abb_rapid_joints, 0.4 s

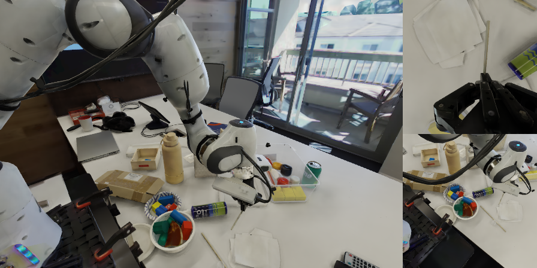R joints -21 48 0 -110 -6 164 -31, 578 -220 85, 7 -6 -100, -24 97 -7, 4. Camera 134 -514 655, 58 68 -46, 75 -66 -2
MoveAbsJ [-20.9,48.4,-0.4,-110.4,-5.7,164.5,-30.7], vmax, fine, tool0;
g_MoveTo 3.6;

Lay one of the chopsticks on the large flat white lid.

MoveAbsJ [-15.5,52.9,0.1,-100.6,-10.7,158.4,-35.5], vmax, fine, tool0;
g_MoveTo 0.0;
